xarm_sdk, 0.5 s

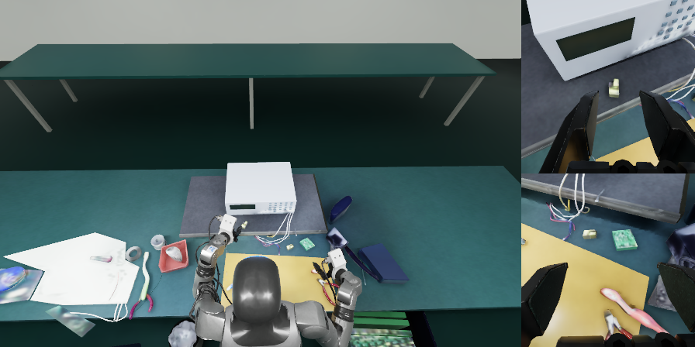R 237 -269 152, 75 34 -57, 37 -93 -6, 82. L 376 87 205, 77 -37 -51, -43 -90 1, 37. Camera -127 14 1111, 66 -4 -75, -4 -100 1
right.set_servo_cartesian([236.5, -269.2, 152.3, -174.0, -55.4, 16.7])
right.set_gripper_position(850)
left.set_servo_cartesian([376.0, 87.0, 205.0, 179.2, -59.1, -24.6])
left.set_gripper_position(388)

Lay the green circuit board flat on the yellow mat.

right.set_servo_cartesian([294.0, -262.4, 100.8, -176.5, -49.9, 15.4])
left.set_servo_cartesian([376.1, 86.9, 205.3, 179.1, -59.2, -24.5])
left.set_gripper_position(397)
